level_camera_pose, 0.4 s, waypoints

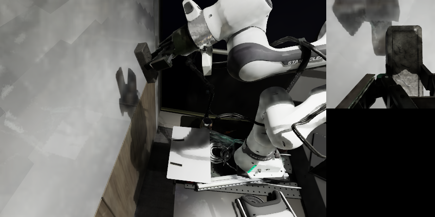R -42 365 527, -76 62 17, -20 2 -98, 45. Camera 936, 0 75 67, 100 0 0
R490591382424562517480502402045

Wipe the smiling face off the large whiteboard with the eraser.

R495597380428568513482500402005
